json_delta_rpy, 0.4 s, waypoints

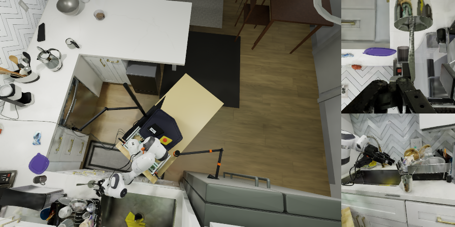R 432 -50 193, 52 -68 -52, 79 61 0, 40. Camera -145 292 1781, -21 -19 -96, -68 74 0

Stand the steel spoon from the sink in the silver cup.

{"arm": {"position": {"x": 2.5, "y": 0.7, "z": 3.8}, "rotation": {"roll": -0.2, "pitch": -0.3, "yaw": 0.1}}}
